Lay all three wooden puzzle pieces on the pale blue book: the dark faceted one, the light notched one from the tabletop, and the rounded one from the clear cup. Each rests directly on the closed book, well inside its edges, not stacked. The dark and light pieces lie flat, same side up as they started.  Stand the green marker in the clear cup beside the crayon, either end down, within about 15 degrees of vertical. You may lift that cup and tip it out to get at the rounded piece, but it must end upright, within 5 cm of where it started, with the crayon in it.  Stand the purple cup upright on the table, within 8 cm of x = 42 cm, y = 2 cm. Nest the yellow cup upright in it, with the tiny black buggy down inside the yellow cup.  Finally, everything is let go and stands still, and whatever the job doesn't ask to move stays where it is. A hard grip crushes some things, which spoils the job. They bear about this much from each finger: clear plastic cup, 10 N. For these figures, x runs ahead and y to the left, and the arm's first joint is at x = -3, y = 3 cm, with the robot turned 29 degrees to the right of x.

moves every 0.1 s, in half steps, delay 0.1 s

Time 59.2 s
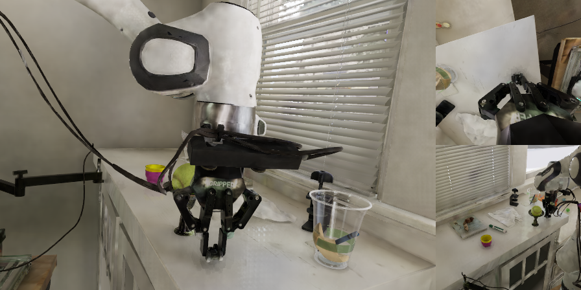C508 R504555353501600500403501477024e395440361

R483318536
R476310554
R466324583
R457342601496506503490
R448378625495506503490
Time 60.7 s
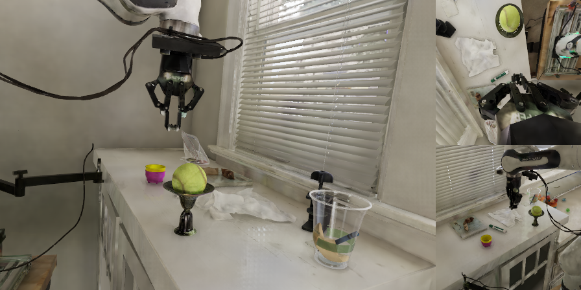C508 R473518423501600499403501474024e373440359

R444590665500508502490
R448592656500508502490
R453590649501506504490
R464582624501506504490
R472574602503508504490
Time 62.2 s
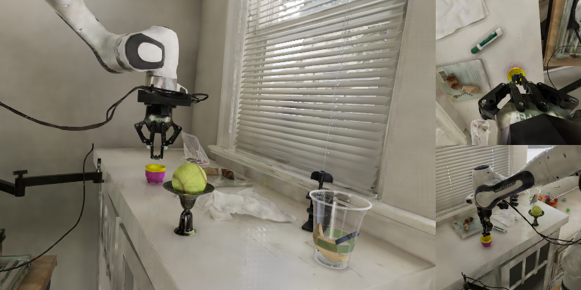C508 R460542457501600500403501476024e384439371

R502506508
R505502503
R506498501
R504496499
R502494502
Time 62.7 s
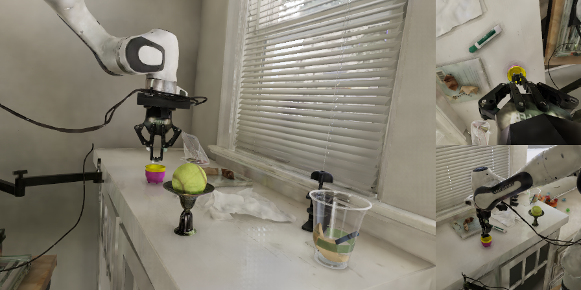C508 R460544458500600500403500478024e385439372

R500496500
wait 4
R497504496
R497510495
R497516495
R497520495
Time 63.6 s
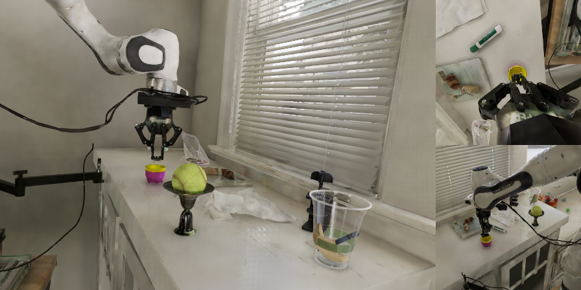C508 R460543458501600500403501478024e385439372

R497524495
R497526495
R497520495
R499516496
R499510496
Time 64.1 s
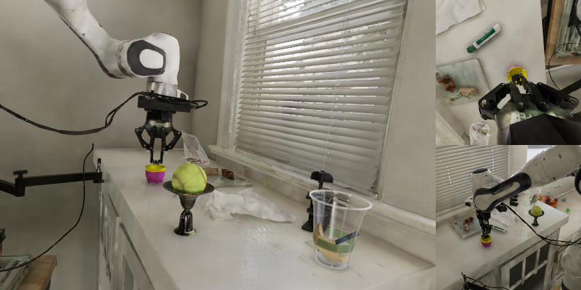C508 R460546458499600499403499478024e386439373

R499508496
R499508496502500498515
R499508496502500498515
R499506496500500500515
R499504496500500500509
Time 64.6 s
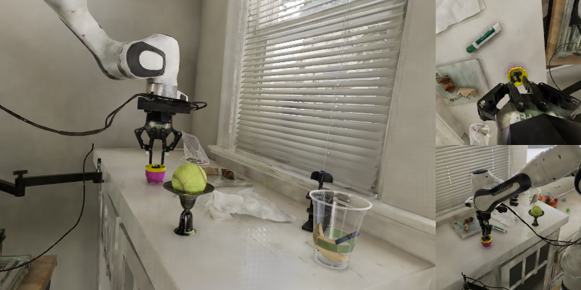C508 R460547458500600499403500478034e386439373

hold
hold
hold
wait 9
R513482485
R527466474
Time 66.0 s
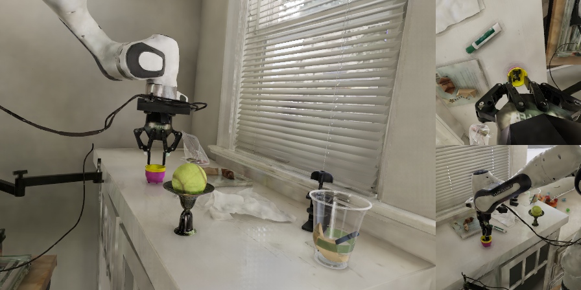C508 R460547457500600500402500478039e386439373

R563452440500516498485
R594444411500534498485
R618446390497554496487
R628450380497566496500
R630458379493578495500
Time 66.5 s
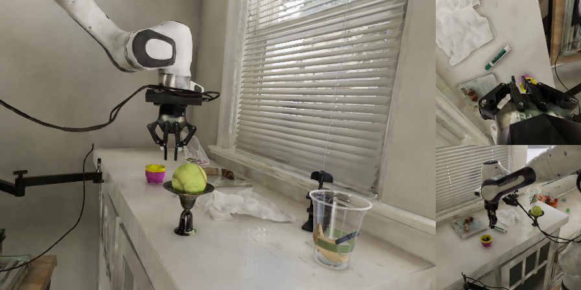C508 R475540445503600502400503496023e384439370

R631464381493584495500
R631468383491590496500
R635472384491594498500
R640478385490598500500
R644482387488600500500
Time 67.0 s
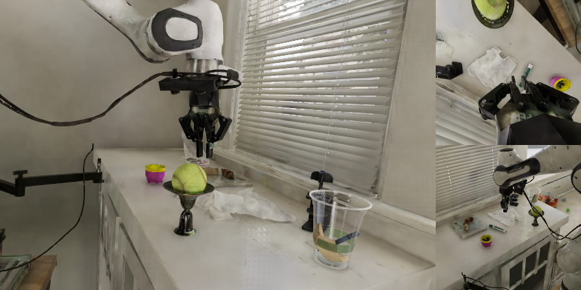C508 R501531419509600499416508554023e389439370

R646484386486600501500
R650486385486598501500
R650488385486594503500
R652488385486592503500
R652490385485586505500
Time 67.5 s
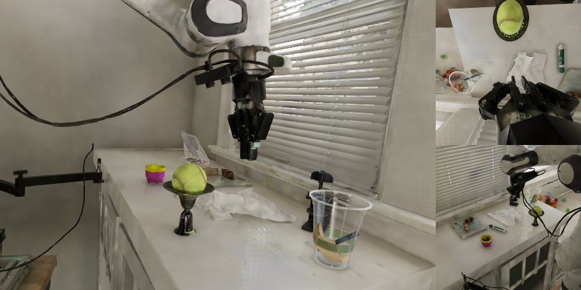C508 R523527399508599491457511589023e403441371

R652492387485580505500
R641498399485564507500
R628502410487550507500
R602506432489534506500
R582506450491522506500
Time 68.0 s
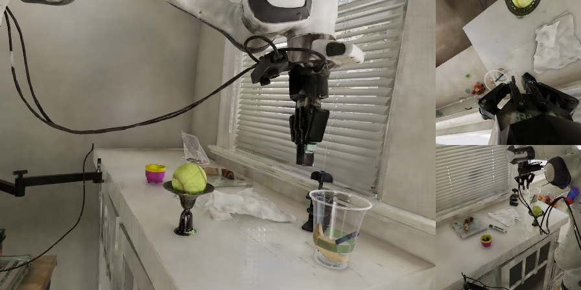C508 R545524378503599486496514599023e423449373

R552506475491512506500
R531506492493508506500
R515506501493506506500
R507506503495506505500
R504506501495506505500
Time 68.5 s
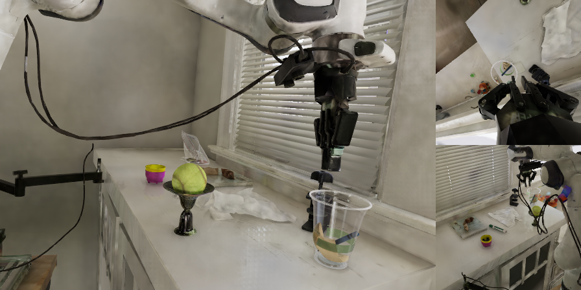C508 R553524373502599484501516599023e432455373

R502508502495504507500
R504508501495504505500
R507508503495502503500
R506504501
hold
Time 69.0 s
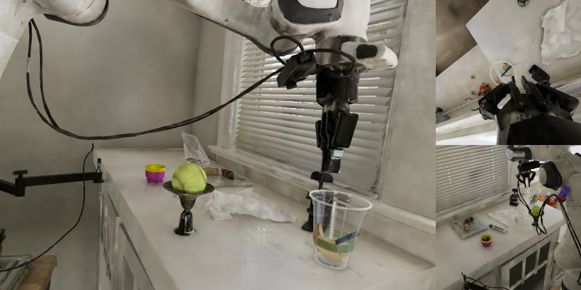C508 R554526374499598483503517598023e434456374

R499496494
R497494495
R495496495
R495498497
R494498499
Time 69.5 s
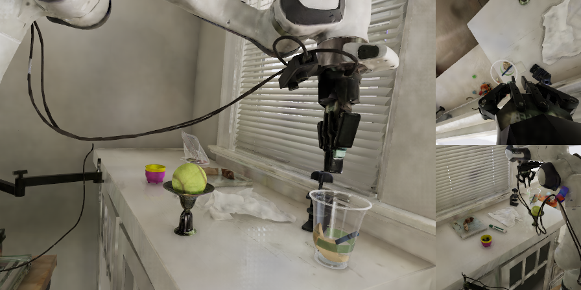C508 R554525374499598481503519598023e435457374

R494500501
R494500501
R494500501
R494500501
R494500501
R494500501
R494500501
R496500501
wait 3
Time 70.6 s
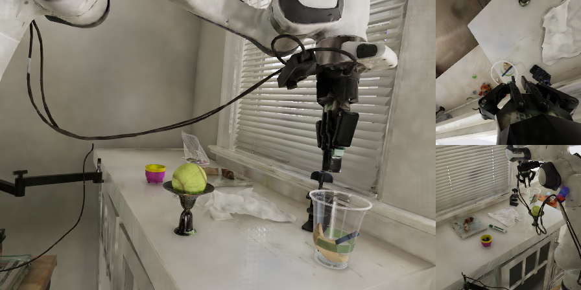C508 R554525374499598481503519598023e435457374

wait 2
R505524497
R507548493
R508570488
R511584485
R513578483
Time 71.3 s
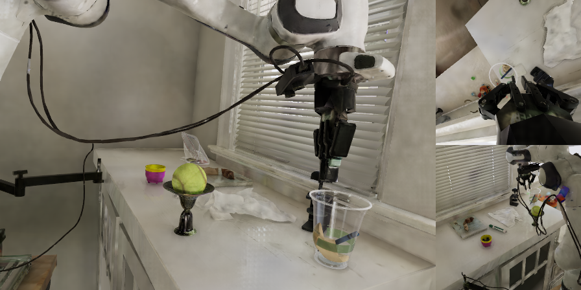C508 R553531373498598481502519598023e435457374

R514568481
R515556483
R517546484
R518532486
R518520488
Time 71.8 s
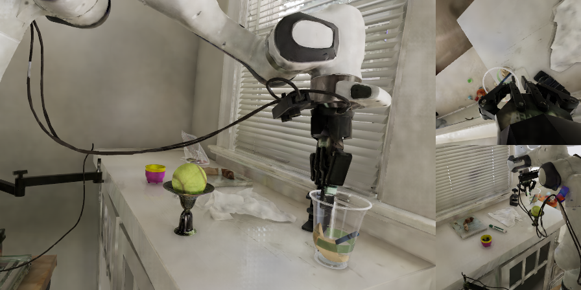C508 R552542372497598481502519598023e435457374

R518512490
R518508490
R518506490
R518506490
R517506492
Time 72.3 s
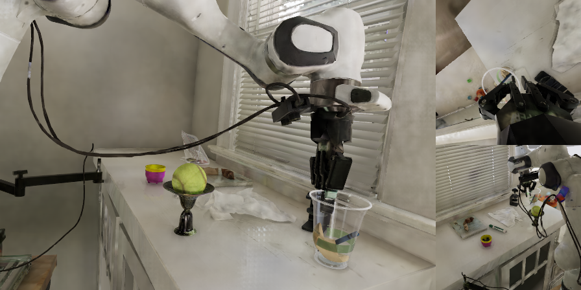C508 R552543371498598481502519598023e435457374

R513506495
R510504498
R506502501
R505498503
R505496503
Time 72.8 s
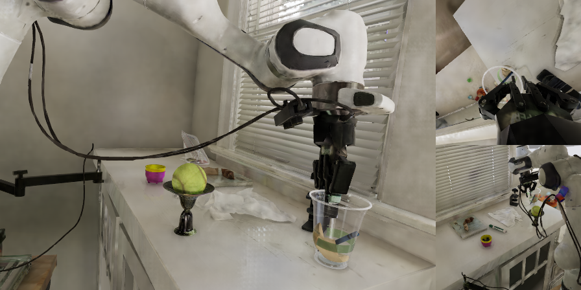C508 R554544370499598482503519598023e436458373

R504496501
R502498502
hold
hold
hold
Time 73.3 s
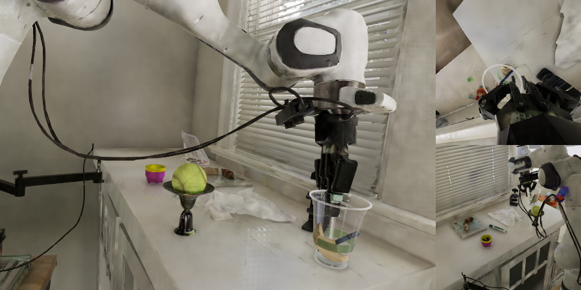C508 R555544370499598482503519598023e436458373

hold
hold
R496498501
R496498501500500502484
R496498501500500502484
R496498501500500502486
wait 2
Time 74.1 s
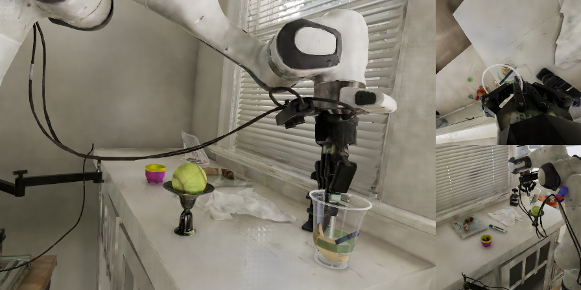C508 R555544370499598481503519598007e436458373

hold
hold
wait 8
R500500500488500500500
R500500498476500501500
R501498496459500500500
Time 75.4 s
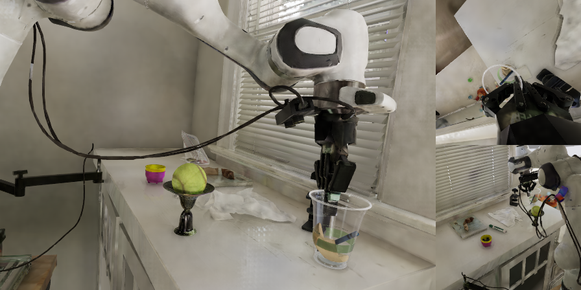C508 R554544370498598480503520598007e437458374

R503498493449502500500
R504496491445502499500
R508492488442502498500
R508480488453502500500
R507472493463502499500
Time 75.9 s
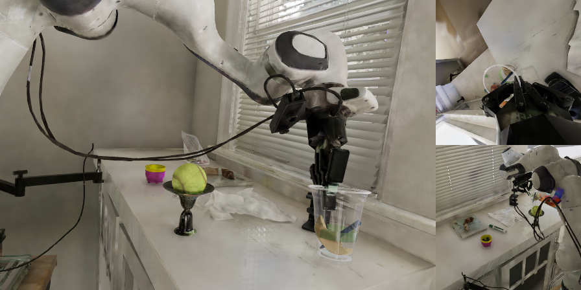C508 R553540369498587452502548587007e438461380

R507456496475502499500
R509436494485500499500
R491428508491500498500
R473426520
R440446545
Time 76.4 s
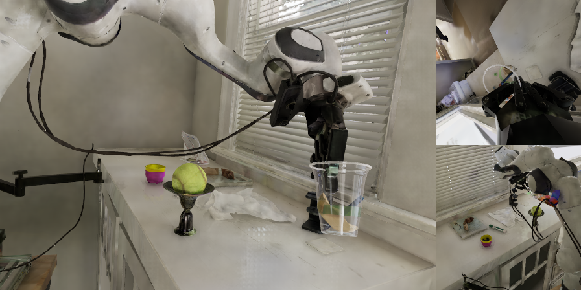C508 R553531371497581442503558581007e437461385

R411466565
R388482580
R372492584
R370496580
R372496571
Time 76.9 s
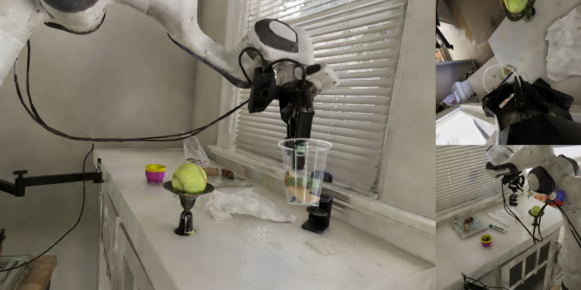C508 R540527386496581441502559581007e430456387

R394508549
R416520530
R444538505
R465552491
R481564488
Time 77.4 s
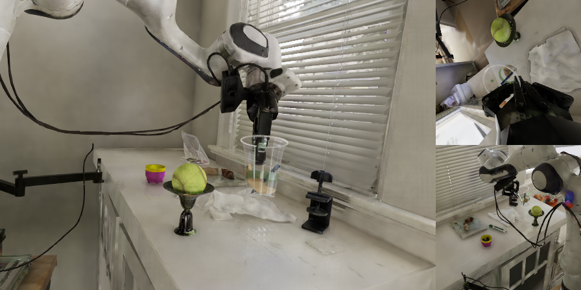C508 R525530397495580441502560580007e422451387

R491568488501498494500
R496564491505498493500
R500558492507498494500
R501542494521498494500
R501530496533498493500
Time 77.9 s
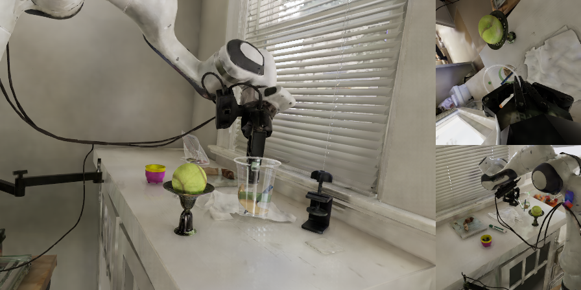C508 R524540397496581441502559581007e422451387

R497520496544498495500
R491508496548498496500
R485500497550496496500
R484500499552496495500
R482500500546496495500
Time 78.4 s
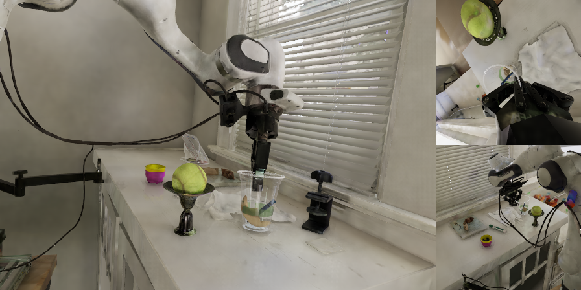C508 R526543397496593462504538592007e420449382

R481502498540496494500
R483502497525496495500
R483504497517496494500
R485504499511496496500
R487506499507496496500
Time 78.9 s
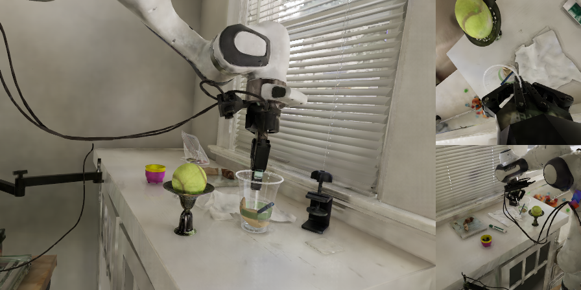C508 R525543398497598479505522598007e416446377

R489506496507496496500
R489504496507496496500
R489504494505498497500
R489502494
R493500495
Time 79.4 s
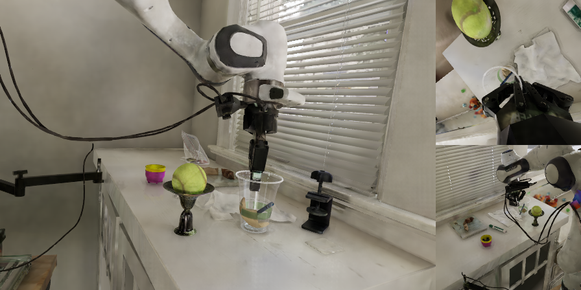C508 R524543398498598481503519598007e414445377

R496500499
hold
hold
R504502501
R504502501
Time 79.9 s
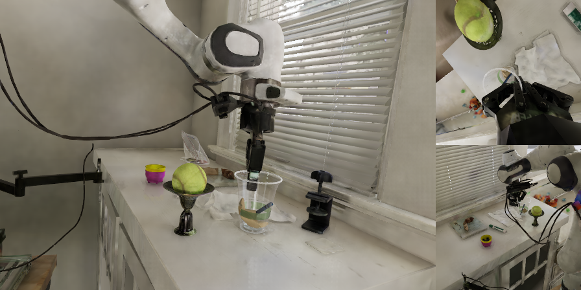C508 R523543397499598482503518598007e412444376

R504502501
R504502501
R504502501
R504502501
R504502501
R504502501
R504502501
R504500501
R504500501
R504498501
R504498501
hold
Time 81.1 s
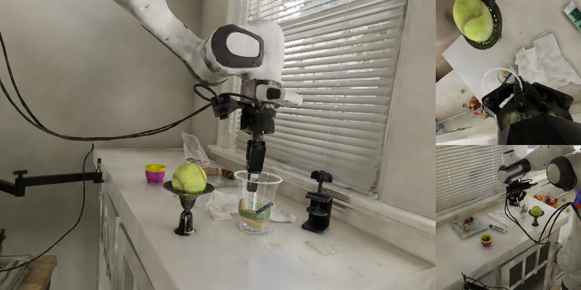C508 R523544397499598482503518598007e413444376

hold
hold
hold
R498494490512500500500
R496488482526500499500
R497478468545498499500
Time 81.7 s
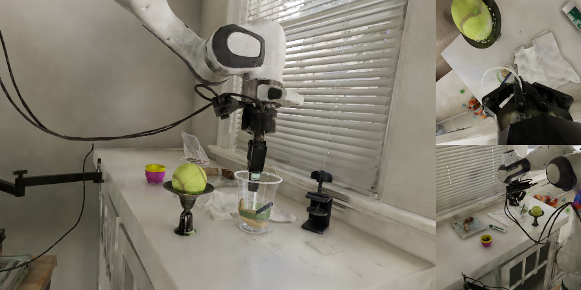C508 R524544398499599485504516599007e413444375

R492470453556498497500
R484468444564498495500
R478472441566500494500
R475480450566500494500
R475488458566498494500
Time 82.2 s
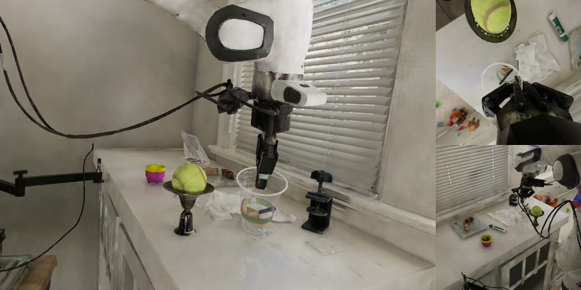C508 R526539389499597522504478597007e411443369

R473492467566498494500
R472494471567496496500
R474498473567496498500
R480502471567496498500
R485508468567496498500
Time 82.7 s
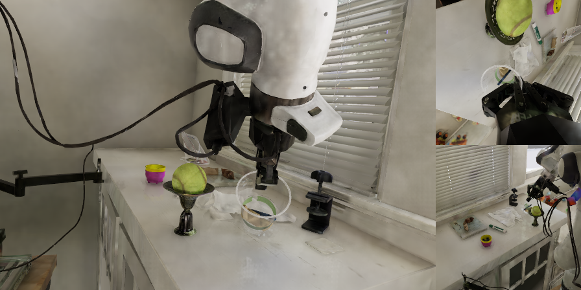C508 R525537381503579562503438579007e412444363

R489510466567496498500
R494514462567496500500
R498516460567496500500
R501500477567496498500
R503482495569496498500
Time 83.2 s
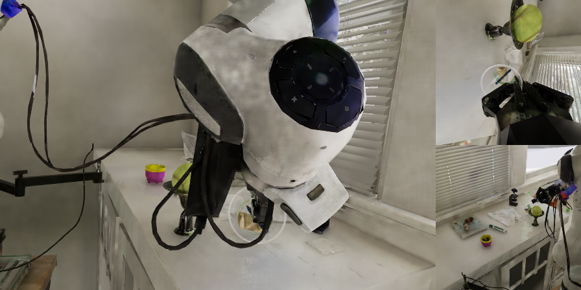C508 R522538374505545589502411545007e424449357

R504458520569494498500
R503440536567494498500
R500440531561494498500
R497448517557494498500
R494462499547494499500
